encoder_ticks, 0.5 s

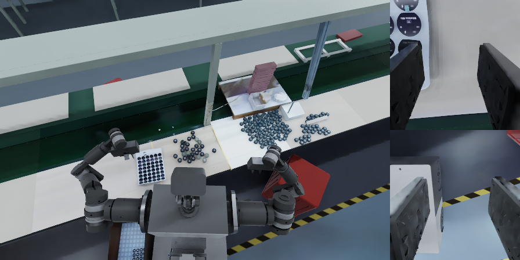R joints 138 -58 54 114 66 -125 -122, 295 -407 91, -1 4 -100, -1 -100 -4, 37. L joints -127 -53 136 -114 -56 110 111, 373 404 81, -2 -1 -100, -23 97 0, 33. Camera -134 -15 1278, 52 0 -86, 2 -100 1
3619,1386,2665,3347,2801,621,663,37,600,1445,3594,749,1413,3298,3315,33

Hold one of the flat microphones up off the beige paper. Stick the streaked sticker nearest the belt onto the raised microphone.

3619,1386,2665,3348,2801,621,663,37,608,1374,3654,772,1474,3276,3271,32
